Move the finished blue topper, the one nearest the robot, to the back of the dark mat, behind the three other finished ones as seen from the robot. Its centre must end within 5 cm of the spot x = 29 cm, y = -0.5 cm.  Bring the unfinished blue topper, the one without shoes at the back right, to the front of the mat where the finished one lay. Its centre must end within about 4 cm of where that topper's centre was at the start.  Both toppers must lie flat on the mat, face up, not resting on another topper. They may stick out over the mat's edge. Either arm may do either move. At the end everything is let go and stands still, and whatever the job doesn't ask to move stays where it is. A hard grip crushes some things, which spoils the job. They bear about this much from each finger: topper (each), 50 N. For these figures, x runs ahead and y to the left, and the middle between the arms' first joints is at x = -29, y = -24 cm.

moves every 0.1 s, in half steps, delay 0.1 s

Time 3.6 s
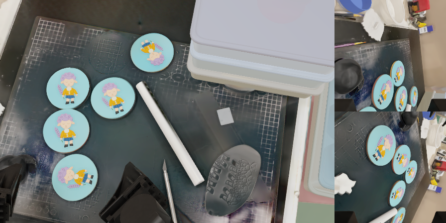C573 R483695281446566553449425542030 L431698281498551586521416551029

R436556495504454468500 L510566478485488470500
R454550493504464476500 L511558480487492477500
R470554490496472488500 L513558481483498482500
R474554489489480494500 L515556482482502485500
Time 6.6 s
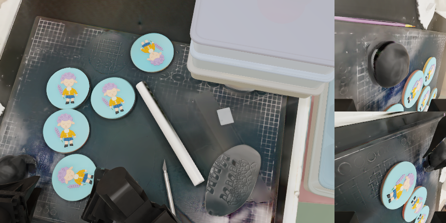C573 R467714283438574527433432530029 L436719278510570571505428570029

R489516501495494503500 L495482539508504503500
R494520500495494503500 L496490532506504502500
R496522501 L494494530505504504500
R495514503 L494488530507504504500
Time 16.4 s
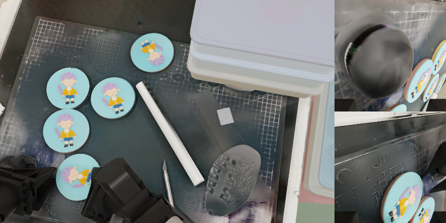C573 R466720283436574520432433531028 L442721283528570565510430571028

L512496496500504494500
L512496496500504494500
L512496496500504494500
L510496495500504494500
L510496495500504494500
L510496495500504494500
L510498495500504494500
L509496497500504494500
L509496497500504494500
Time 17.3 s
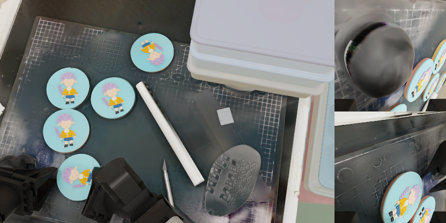C573 R466720283436574521432433531028 L443721283529570565510430571028

L509496497500504494500
L509496497500502494500
L509496497
L509498497
L514498496500504494500
L521498494500506494500
L523498495498506493500
L521498494500506494500
L519498494500506494500
R496500499 L519498494500506494500
R496500499 L517498493500506494500
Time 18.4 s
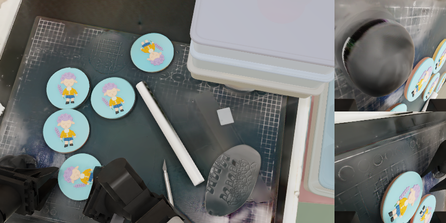C573 R467720283437574522432433531029 L443721283529570565510430571028

R496500499 L517498493500506494500
R496500499 L517498493500506494500
R496500499 L517498493500506494500
R496500499 L517498493500506494500
R494500498 L517498493500506494500
R494500498 L517498493500506494500
R496500499 L517498493500506494500
L517498493500506494500
R496500499 L517498493500506494500
R494500498 L519496494500506494500
R494500498501498503500 L519496494501506492500
R494498498 L518494496501506492500
R494496498 L520492498503506492500
R494490498 L519488500503506492500
R494484500501498504500 L520484503501508490500
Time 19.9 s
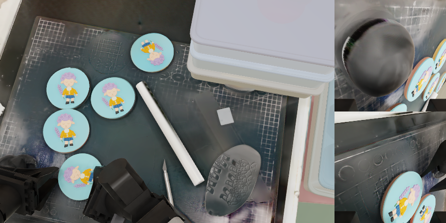C573 R467720284437574522432433531029 L444721283529570565510431571028

R492476497 L518478504499510491500
R491468497 L518472504495512490500
R488458498503498505500 L516464510499512491500
R484448499504498506500 L509458518506512496500
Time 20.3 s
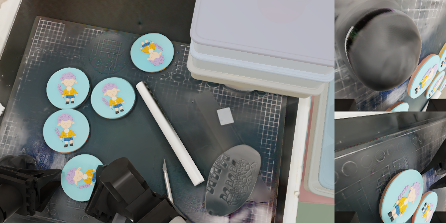C573 R469720284439575523432435532029 L446720281534574558509436576028

R478442501506496508500 L505458523509510497500
R475434504505496510500 L499462523511506499500
R472434503506494513500 L494472519510504501500
R466434506506494513500 L490482518509502505500
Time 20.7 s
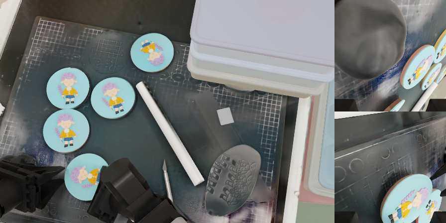C573 R471720283441578523430437534029 L448716282540572556509436576028

R466434508508494513500 L486486516508500507500
R466434508508494515500 L486488516508498507500
R466434508508494515500 L485490514508498507500
R464434507508494515500 L485490514508498507500
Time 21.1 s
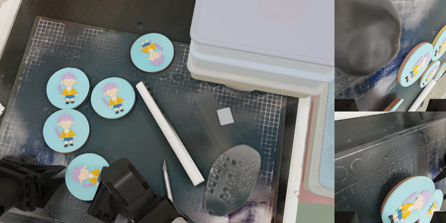C573 R471720283441578523430437535029 L449715282541572556509435576028

R465436509509494516500 L485492514508498509500
R465438509510492514500 L485494514506498508500
R468444508510492514500 L486496510504496506500
R471454505509492511500 L491500503
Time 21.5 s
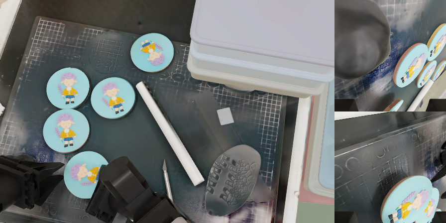C573 R470716284440576524432436534030 L447714285539571558511433574028

R477470499506492508500
R480488496503494505500 L504500495
R485502493499494504500 L508498494
R489510490497494501500 L510496495500504494500
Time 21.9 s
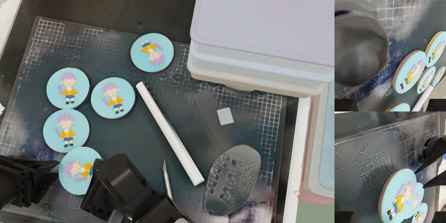C573 R468711286437573526434432532030 L445715285535573559512434574028

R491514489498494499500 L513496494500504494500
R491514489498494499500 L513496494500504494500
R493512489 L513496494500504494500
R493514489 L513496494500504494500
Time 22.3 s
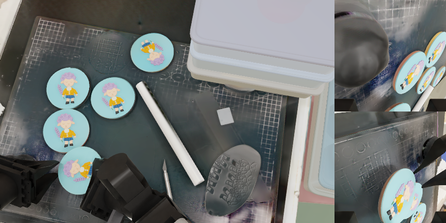C573 R468711286437573526434432531030 L445715285535573559512434574028

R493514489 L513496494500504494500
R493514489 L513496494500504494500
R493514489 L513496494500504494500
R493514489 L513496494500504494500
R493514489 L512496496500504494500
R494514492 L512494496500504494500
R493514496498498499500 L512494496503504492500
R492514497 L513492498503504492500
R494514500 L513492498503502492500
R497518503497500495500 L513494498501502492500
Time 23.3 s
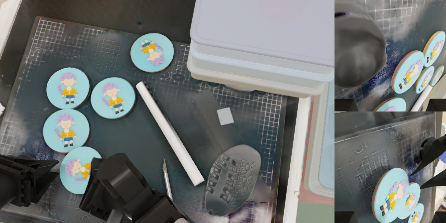C573 R462707284431569523436427526030 L448713285541569559512431572028

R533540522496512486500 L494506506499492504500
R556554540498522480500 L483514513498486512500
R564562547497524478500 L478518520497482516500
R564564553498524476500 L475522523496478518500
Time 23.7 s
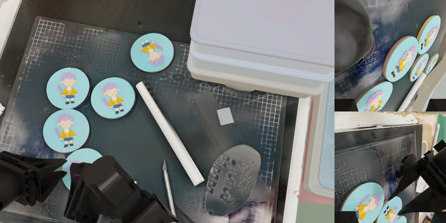C573 R458703283427565520438424522030 L451710286545566560511429569028

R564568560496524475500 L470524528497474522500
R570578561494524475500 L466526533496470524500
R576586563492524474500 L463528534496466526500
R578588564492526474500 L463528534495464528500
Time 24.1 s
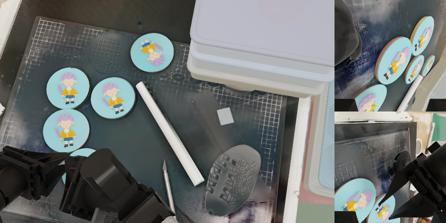C573 R456702287426564521439423520030 L452710289540566564511427568028

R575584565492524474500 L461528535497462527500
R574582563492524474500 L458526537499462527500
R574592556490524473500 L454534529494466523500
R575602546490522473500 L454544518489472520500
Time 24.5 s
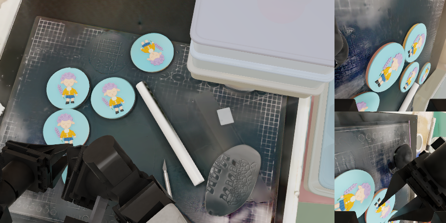C573 R456702292426564521439423520030 L452710294531566568511426567028

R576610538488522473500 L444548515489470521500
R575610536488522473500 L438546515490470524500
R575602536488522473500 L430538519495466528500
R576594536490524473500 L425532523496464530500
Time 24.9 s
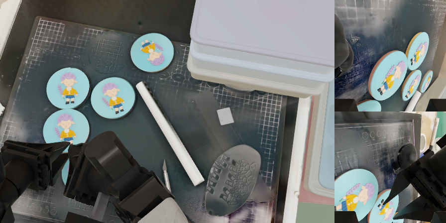C573 R456706292426565518438424521030 L450712295524568569510427568028

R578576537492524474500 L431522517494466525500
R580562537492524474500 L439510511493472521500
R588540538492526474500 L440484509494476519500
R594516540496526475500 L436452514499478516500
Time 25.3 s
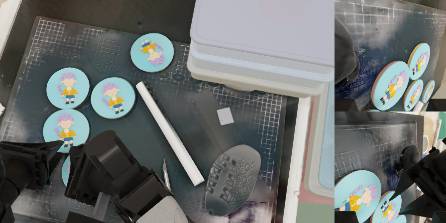C573 R457706291427567516437426523030 L447715294518573566510432572028

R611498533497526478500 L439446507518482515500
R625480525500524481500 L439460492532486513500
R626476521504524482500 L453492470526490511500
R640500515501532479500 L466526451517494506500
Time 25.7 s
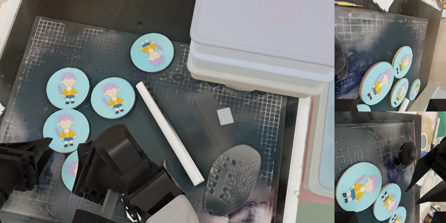C573 R464695292426565519438424522030 L443704293516561577508421561028

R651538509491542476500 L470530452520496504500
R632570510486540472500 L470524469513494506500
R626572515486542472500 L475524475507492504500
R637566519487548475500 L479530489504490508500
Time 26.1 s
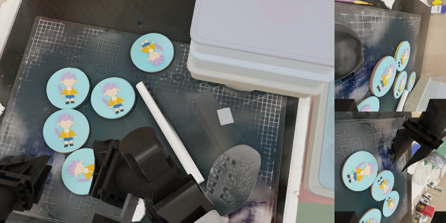C573 R472690291427564523440423524030 L443706287521552583508415551028

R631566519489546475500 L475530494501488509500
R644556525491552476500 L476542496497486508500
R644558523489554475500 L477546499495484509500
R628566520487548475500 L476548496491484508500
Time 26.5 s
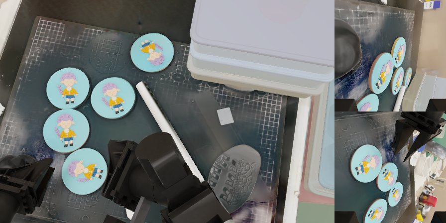C573 R480688290429564530443423529030 L444707286523547585509412546028

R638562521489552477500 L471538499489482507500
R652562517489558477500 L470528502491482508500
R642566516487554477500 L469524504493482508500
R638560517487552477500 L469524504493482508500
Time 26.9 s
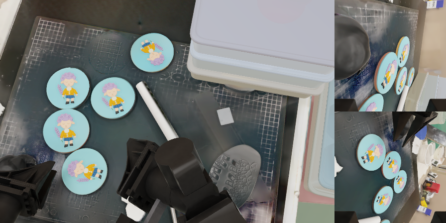C573 R490686291433563538447423535030 L444709285523548585509412547028

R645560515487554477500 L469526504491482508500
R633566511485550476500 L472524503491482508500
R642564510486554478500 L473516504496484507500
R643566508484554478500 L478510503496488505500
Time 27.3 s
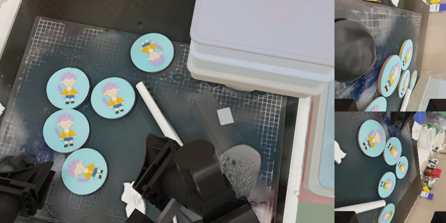C573 R497684292436563545451422539030 L443711285519550584509414549028

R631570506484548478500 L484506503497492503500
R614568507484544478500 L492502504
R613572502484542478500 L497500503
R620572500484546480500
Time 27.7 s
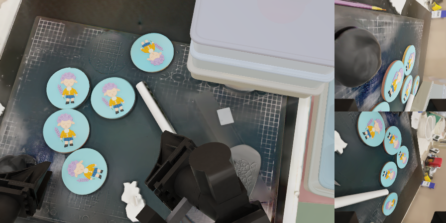C573 R503683293439563549454422543030 L441712285515551584508414551028

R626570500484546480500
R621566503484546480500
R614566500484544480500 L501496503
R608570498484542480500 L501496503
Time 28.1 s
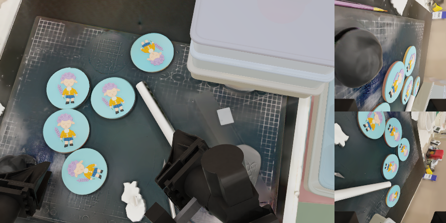C573 R508682294442562553458422546030 L441713285515552584508415551028

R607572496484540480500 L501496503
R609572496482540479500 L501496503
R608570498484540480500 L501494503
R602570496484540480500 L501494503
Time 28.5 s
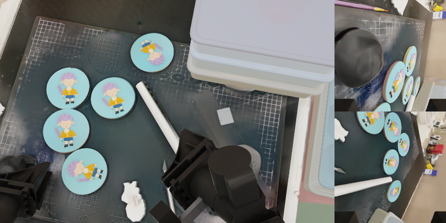C573 R511681294444562555460422547030 L441713285515552584508415551028

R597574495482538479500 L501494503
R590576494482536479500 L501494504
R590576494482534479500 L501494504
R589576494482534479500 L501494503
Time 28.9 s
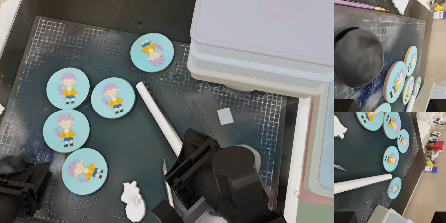C573 R512681294445562556461422548030 L441713285515552584508415552028

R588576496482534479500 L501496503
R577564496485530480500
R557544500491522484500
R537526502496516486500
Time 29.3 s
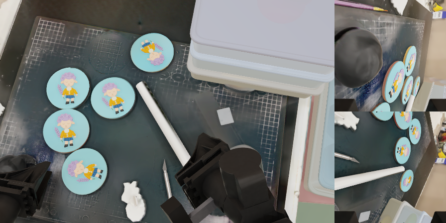C573 R520688292454568557462427557030 L441713285515552584508415551028

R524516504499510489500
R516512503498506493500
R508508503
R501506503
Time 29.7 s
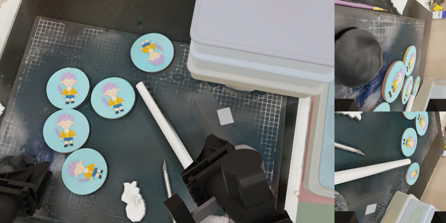C573 R523690293459570558462429559030 L441713285515552584508414551028

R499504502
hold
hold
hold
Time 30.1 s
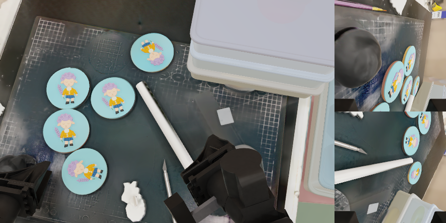C573 R523691293460571558461429560030 L441712286515551584508414551028

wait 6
R470504494503492497500 L499500502497500501500
R441510487504484493500 L499502502495502503500
R428514482505478491500 L499502502493502502500
R415518478504474489500 L500508500491504503500
R415520476506474487500 L502508501490506505500
R420518480506476487500 L502508501492506506500
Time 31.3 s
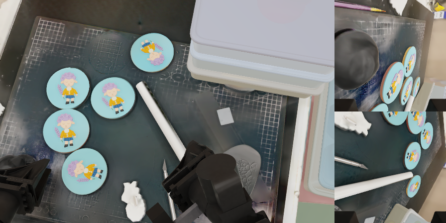C573 R511694289456573553452431554030 L441712287516555582508416554028

R418514479508474488500 L502508501492506506500
R418514481508474488500 L503510499490508505500
R419508483510474491500 L503510497490508505500
R415504484510474491500 L504508499492508506500
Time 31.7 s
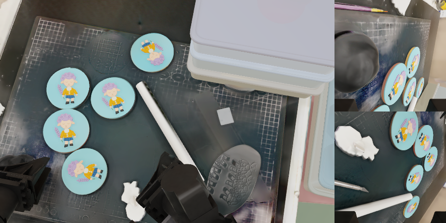C573 R499699285454576546440435547030 L441713287517559579509419558028

R411496489511474491500 L504508499492508506500
R411490493513474494500 L505508497492508506500
R415496495512474496500 L505508497492510506500
R423502497511476497500 L507508498492510506500
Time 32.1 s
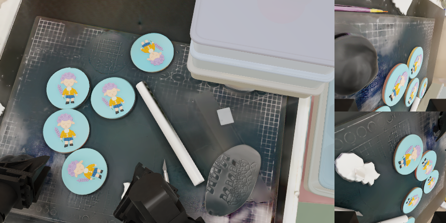C573 R488703282452578541432438538030 L440713288518562576511422561028

R429506499509476499500 L507508498492510506500
R447496501508482501500 L508508496494508506500
R454494504504486508500 L508508496494508504500
R458494507501488511500 L506508496494506504500
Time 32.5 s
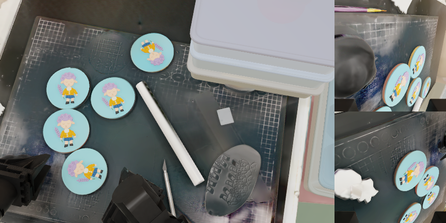C573 R483708281452579538427440533030 L441713289519564574513423563028

R456498504498488512500 L504510495492506504500
R461500504498488512500 L506508494494506504500
R463496504498490512500 L506508496494506504500
R465494505498490512500 L504506495496504505500
